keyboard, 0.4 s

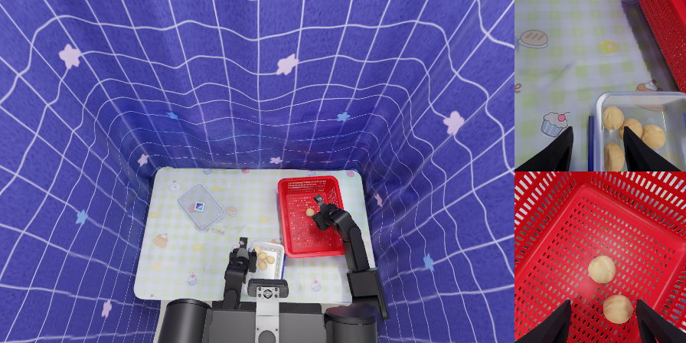R 233 1208 419, -32 84 44, 80 -1 59, 55. L -61 1181 262, 19 72 67, 98 -9 -18, 43. Camera 1299, -2 89 46, 100 2 0

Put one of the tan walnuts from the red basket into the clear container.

R> a23 f56 w30 L> d6 f37 s2 i1 q2
